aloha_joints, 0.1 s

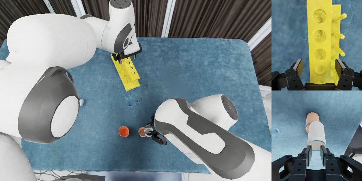R joints 29 -22 -5 -170 60 145 13, 274 -43 144, -6 55 -83, -100 -10 1, 19. L joints -10 30 -5 -107 3 136 90, 617 88 96, 0 0 -100, -48 88 0, 60. Camera 137 -12 849, 39 5 -92, 9 -100 -2
[-0.178, 0.517, -0.084, -1.868, 0.059, 2.382, 1.564, 0.71, 0.509, -0.377, -0.079, -2.961, 1.043, 2.522, 0.230, 0.22]

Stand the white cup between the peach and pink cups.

[-0.178, 0.517, -0.084, -1.868, 0.059, 2.382, 1.564, 0.70, 0.420, -0.400, -0.157, -2.972, 0.944, 2.463, 0.182, 0.22]
